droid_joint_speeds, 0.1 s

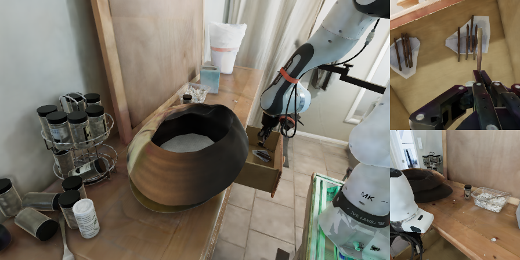R joints -49 15 5 -148 1 166 -33, 332 -308 210, 5 0 -100, 19 98 0, 4. Camera 240 594 789, 37 -76 -53, -88 -48 6

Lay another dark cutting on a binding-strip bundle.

[0.09, 0.69, -0.08, 0.27, 0.09, 0.42, -0.08, 1.00]
